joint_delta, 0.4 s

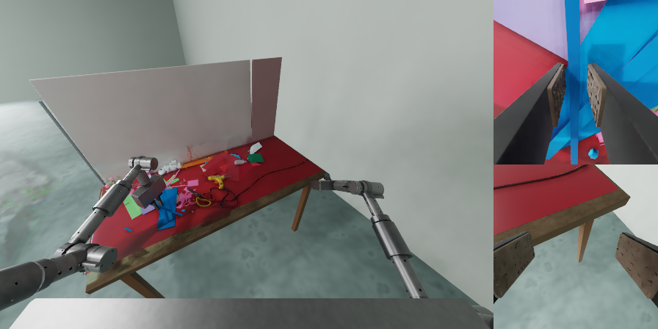R joints 113 -101 -68 -77 10 50 -6, 730 -398 89, 73 1 -68, 1 -100 0, 78. L joints 45 100 -109 -54 -4 93 -75, 640 477 21, 1 0 -100, 94 -35 1, 19. Torso joints 255. Base. Camera 80 -1 754, 78 1 -63, 0 -100 -1

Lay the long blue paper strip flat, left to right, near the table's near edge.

L500500500499500501500485 B500500500
